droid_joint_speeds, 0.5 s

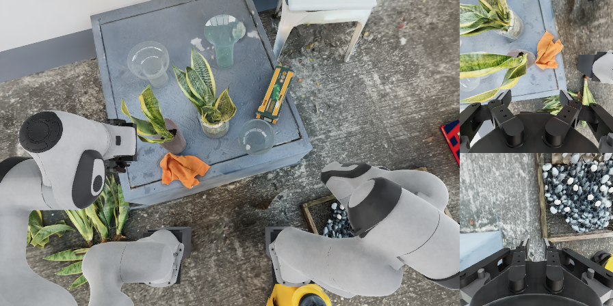R joints -31 8 -9 -165 15 173 -22, 243 -508 314, 0 1 -100, -98 -21 0, 27. L joints 0 -53 -1 -147 1 106 44, 325 278 721, 20 2 -98, -98 -1 -20, 85. Camera 127 -37 1394, 26 2 -97, -1 -100 -2

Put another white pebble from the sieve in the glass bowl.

[-1.06, 0.54, 0.19, 0.24, -0.40, 0.32, -0.65, 0.69, 0.00, 0.00, 0.00, 0.00, 0.00, 0.00, 0.00, 0.00]
